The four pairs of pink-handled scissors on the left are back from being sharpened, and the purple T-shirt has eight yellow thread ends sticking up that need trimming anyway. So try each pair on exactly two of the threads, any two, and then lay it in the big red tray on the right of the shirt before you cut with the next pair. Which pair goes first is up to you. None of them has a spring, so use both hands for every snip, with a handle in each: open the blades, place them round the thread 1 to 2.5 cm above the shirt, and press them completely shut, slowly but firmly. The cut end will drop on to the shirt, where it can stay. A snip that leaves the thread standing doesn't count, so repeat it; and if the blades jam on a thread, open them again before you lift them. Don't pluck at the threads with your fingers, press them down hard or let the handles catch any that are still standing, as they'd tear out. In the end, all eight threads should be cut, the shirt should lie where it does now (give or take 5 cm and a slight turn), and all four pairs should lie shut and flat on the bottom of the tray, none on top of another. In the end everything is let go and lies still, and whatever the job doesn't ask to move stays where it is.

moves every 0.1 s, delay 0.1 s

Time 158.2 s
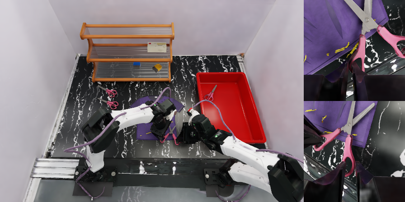C559 R537725333444572540583550526016 L517730333528596498582475448007

R500508500497500497500
R499508501497500497500
R498506501498500498500
R498502502
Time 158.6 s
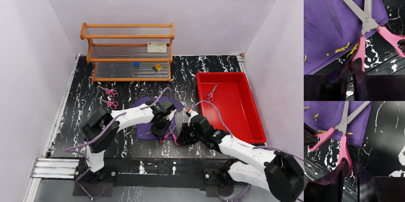C559 R537727332446575538584548525016 L517730332528596498582475448007

R498500502
R498500502
R498500501
R498500501
R498499501
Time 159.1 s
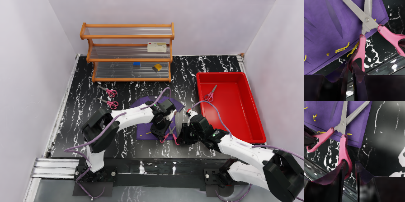C559 R537728332446575538584548525016 L517730332528596498582475448007

R499499501
R499498501
hold
hold
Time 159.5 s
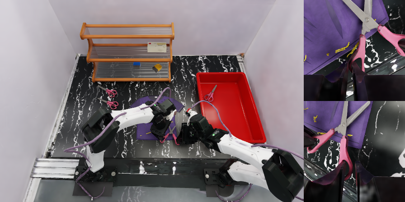C559 R537728333446575538584548525016 L517730332528596498582475448007

hold
R501501499
R501501499
R501501499499501499484
R501501499499501499484
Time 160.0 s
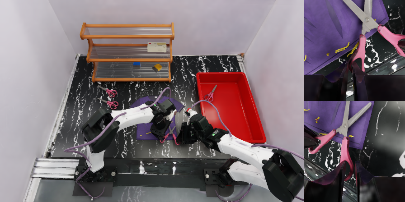C559 R536727333446575538584548525013 L517730332528596498582475448007

R501501499499501499491
R502502500499501499492
R503502500499501499492
R503502500
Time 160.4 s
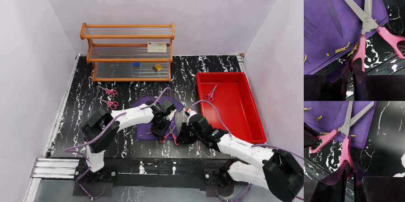C559 R536727333445575538584548526009 L517730333528596498582475448007

R502502500
R502502500
R502502500
R502502500
R502502499
R502502500
R502502500
R502502499
R502502499
R501501501501499499493 L499500501501499499494
R499499503502498498493 L499500502502499498494
R499499504502498498492 L499500503502499498494
R499499505 L499500503
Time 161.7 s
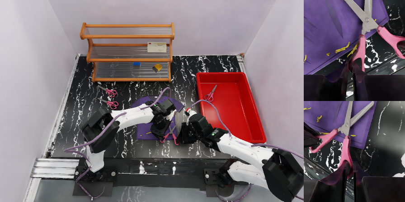C559 R536727333446575537584548526009 L517730333528596498582475448007

R499498506 L499499504
R498498508 L499498506
R498498509 L498498507
R498498510 L498498508
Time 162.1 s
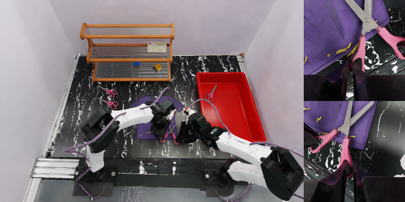C559 R536727334446576537584547526009 L517730334528596499582475449007

R498498509 L498498507
R498498509 L498499507
R499498510 L499498508
R500497512 L500497510
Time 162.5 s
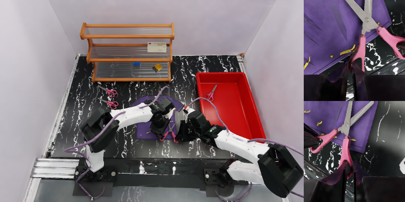C559 R535727336446576536584547526009 L516730335529596500582475449007

R501497513505501501493 L502496511501501501494
R501497513507502502493 L503495511502500502494
R500497512508503503493 L503495509503499503494
R499499510512505504493 L503495507506497506494
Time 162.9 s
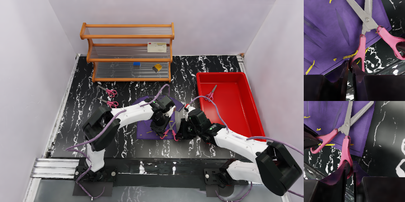C559 R536727338447576538585547525009 L517730338528596501583476449007

R499501508515508506493 L505496505508495508494
R500501505516509506493 L505497504508494508494
R500500504515509505493 L504497501507494508494
R499498505512506503493 L502496502505494505494
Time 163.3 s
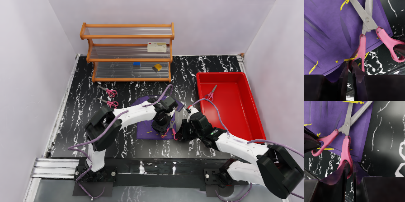C559 R536728339446570547584549523009 L518730340522597508585485449007

R499497506510504502493 L501496503503495503494
R500496505508502501493 L501497502501496501494
R501497504507501501493 L501497501500497501494
R501497503506501501493 L501498500
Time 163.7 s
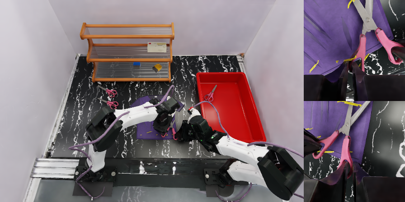C559 R535728340447567552584549522009 L518729340520597512586489451007

R501497503506501501493 L501498499
R501498501505500500493
R500499501503500500493
hold
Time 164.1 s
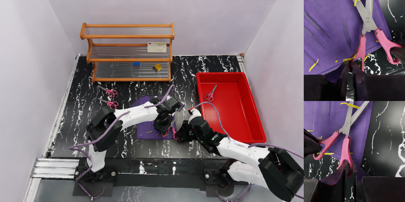C559 R536727340447564555584549523009 L519728341519597513588489453007

hold
hold
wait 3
R499500500501502500493 L500501500499499501494
R498500500501504500493 L501500500499497501494
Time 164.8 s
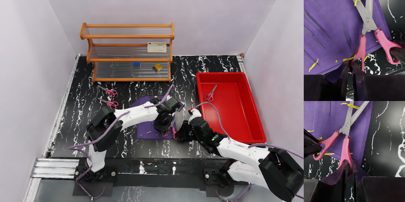C559 R536727341447564556584549524009 L519728341519597513588489453007

R496500501501507500493 L501500499499493501494
R494499501499510500493 L502500498500491501494
R494499501498512501493 L503499498501489501494
R494498501498513501493 L504499498501488501494
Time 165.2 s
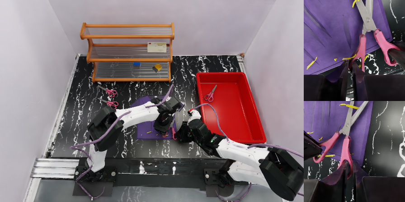C559 R535727340451563560586547521009 L519729340516598512590490458007

R494498502497514501493 L506498499502487501494
R494496503498515500493 L506498499502487501494
R494496504497515500493 L507497500502487500494
R495496503497515500493 L507497499502487500494
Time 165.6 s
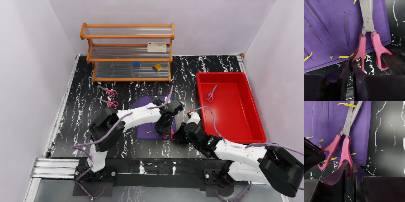C559 R533728339457563564588546513009 L519729339512598515594493467007

R495497503497512501493 L508498500502490499494
R496497503497509501493 L507498500502493499494
R497497504497507501493 L506498501502496498494
R497496504497505501493 L505497502502498498494
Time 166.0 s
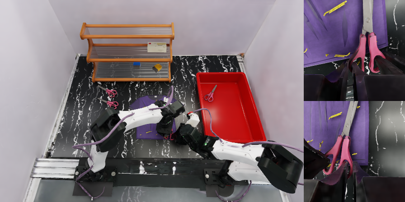C559 R532728339463564567589545506009 L520729338510598516597494475007

R497496503497504502493 L504497502
R497496502497504502493 L504497502
R497496502497504502493 L504497502
R497497502498503502493 L504497501
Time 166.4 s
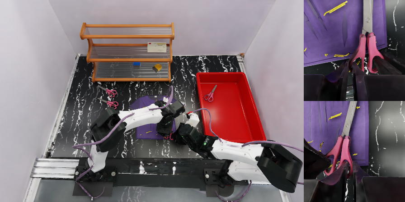C559 R532728340464565567589544505009 L521729338510598517597494477007

R498497502498502502493 L503498501
R498498501 L503498501
R498497501 L503498501
R498498501 L502498500
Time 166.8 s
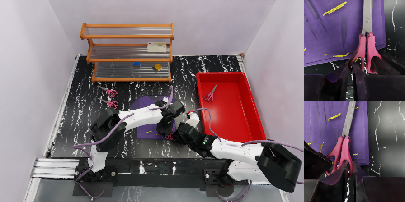C559 R532727340466566567589545502009 L521729338510598517597494478007

R498498501 L502498500
R498498501 L502498500
R498498501 L502498500
R497498501 L501498500
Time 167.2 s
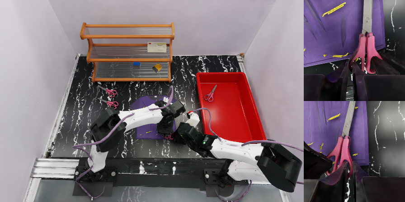C559 R532727340466566567589545501009 L521729338510598518597494478007

R497498501
R497498500
R497498500
R498498499 L499499500500500500514
R500498499501499501493 L498499500500500500506
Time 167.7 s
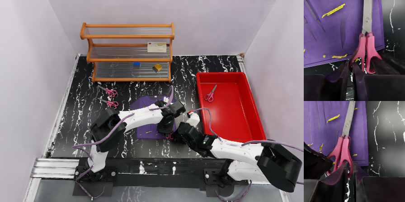C559 R533727340466566567589545500009 L521729339511598518597494477007

L498499500500500500505
R500499498 L497499501
R500499497 L497500502
R500500497 L497502502
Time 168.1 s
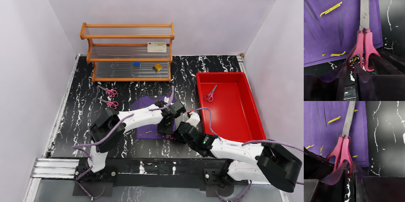C559 R533727341466566568589546500009 L522728338512598518597493476013

R500500497 L497502502
R500500497 L497502501
R500500497 L497502501
R500500497 L498502500
R500500497 L499502500
R500501497
R500502498
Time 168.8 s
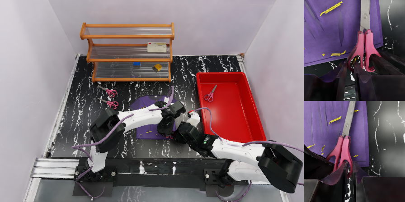C559 R533726340466565568589546501009 L522728338512598518597493476013

R500502499
R500502499
R500502499
R500502499
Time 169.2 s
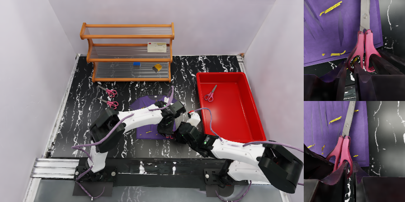C559 R533726340465565568589547501009 L522728338512598518597493476013

R501502499
R501502499
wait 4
L498500500
L497498501
L497494501500499499500
L497490502501499498500
L497481504502499496500
L497473505504499494500
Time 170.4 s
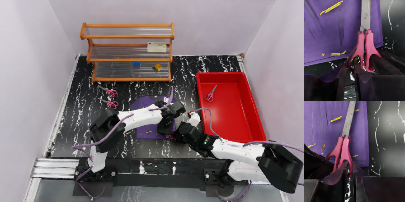C559 R533727340465565568588547501009 L522728338512598518597493477013

L493461508504498494500
L488454510504498495500
R499498494 L478456516503495497500
R497495489 L473458521502492498500
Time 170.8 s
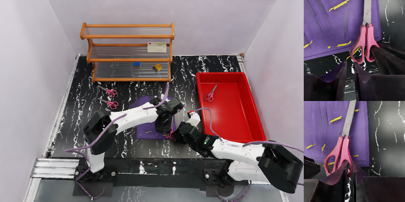C559 R532727340465565568588547501009 L519721339515597520597489479013

R497495489 L479468518502493498500
R501484491500503500493 L475476519502490498500
R504474494500506500493 L472483520503488498500
R509462501501508500493 L466487523503485498500
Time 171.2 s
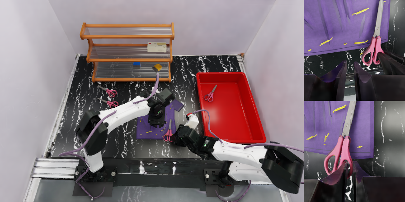C559 R531726336463566566589546504009 L512714345513597521599489489013

R511451508501509500493 L461491525503482499500
R514456513501509499493 L468494521503485499500
R523463516500509497493 L472496519503486499500
R531469518499510496493 L473497520504486500500
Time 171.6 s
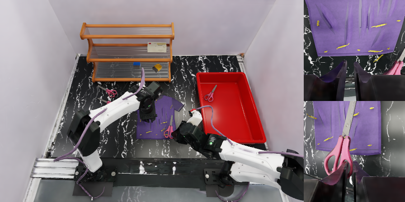C559 R531713337463563568587549502009 L501712351511597523599488506013

R535468520499509495493 L471496523504485499500
R525472514499506497493 L479494520505488499500
R525477514499504498493 L479493521506488499500
R529484516499504497493 L478494521506488500500
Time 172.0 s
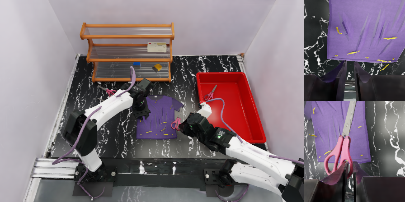C559 R540705343472563572588547493009 L493713356507597523597488520013

R536486522499505497493 L473495524506486500500
R528484519500503499493 L476495522506488500500
R524484519501502500493 L476495522506488500505
R525486520501501500493 L477494521506489500505
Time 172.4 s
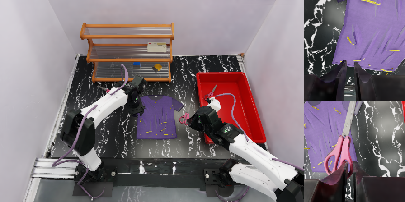C559 R551704349480565573589544485009 L486714360504597524594488532013

R530487525501502500493 L473494524506487500500
R524486522 L477494521506489500500
R521486523503501501493 L477495521506489501500
R521486525503501501493 L478495520506489501500
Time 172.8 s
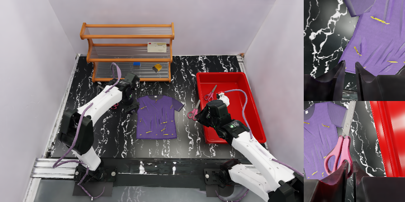C559 R562704355485567573588542479009 L479714365501597525590488543017

R527486531504502501493 L475495522506488501500
R523484529504502501493 L477495520505489501500
R521483530505501501493 L478496519505490501500
R522483531506501501493 L479496519505490501500
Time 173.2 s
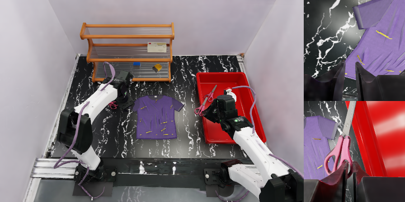C559 R571705361490568573587541473009 L473714369499597526584487552017

R528483535506502501493 L477497521505489501500
R524483530506503501493 L481497519505491502500
R523482531506502501493 L481499520504491502500
R524481533507502501493 L481500520504491502500
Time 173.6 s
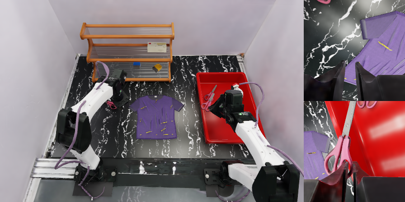C559 R581705367494568573586541469009 L467714372497596526579486560017

R530482537506503501493 L478501522504489502500
R527484532506503500493 L481501521504491502500
R526483532506502500493 L482503521504492502500
R527482533507502500493 L482505521504492502500
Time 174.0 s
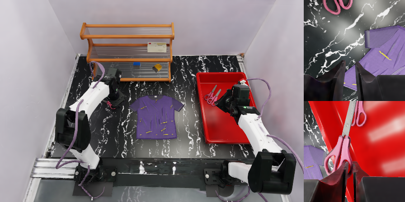C559 R590705374498568574584541464009 L462715374495596526573486567017

R534482537507504500493 L479506522504491503500
R529483532506503499493 L482506520504492503500
R527488531506503499493 L482508518503493503500
R527491532506502499493 L483509517503494503500
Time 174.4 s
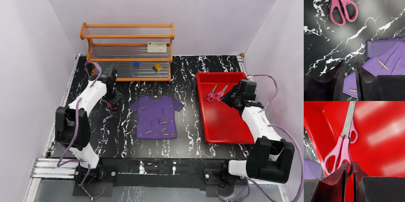C559 R599705381503567574582541461009 L457716377493596526567485572017

R534495536506504499493 L480512517503493503500
R529494531506504499493 L482512514503494503500
R525501529506503499493 L483514512502495503500
R521508527507502499493 L484515511502495503500
